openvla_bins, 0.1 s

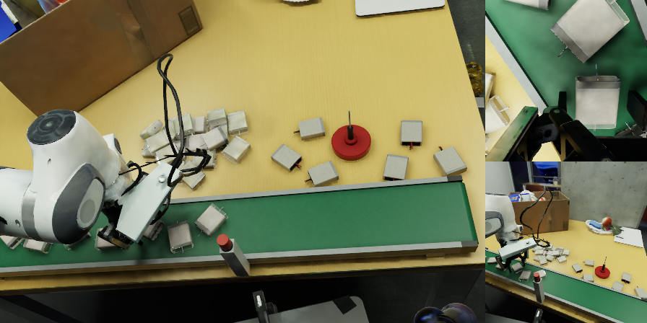R -185 125 952, 22 51 83, -48 80 -36, 64. Camera 871, -22 -50 -84

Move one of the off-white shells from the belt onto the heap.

128 128 129 128 128 128 69
